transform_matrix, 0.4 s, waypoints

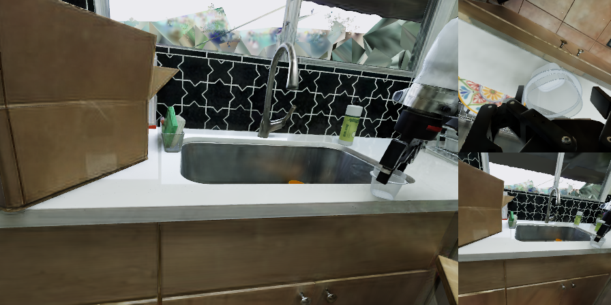R 106 349 295, 3 11 -99, -94 35 1, 88. Camera -517 424 489, 81 49 -32, 54 -83 10
matrix: -0.351 -0.936 0.033 0.106 -0.929 0.352 0.114 0.349 -0.118 0.009 -0.993 0.295; gripper: 0.088

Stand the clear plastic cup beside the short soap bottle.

matrix: -0.341 -0.939 0.044 0.113 -0.930 0.344 0.131 0.351 -0.138 0.003 -0.990 0.289
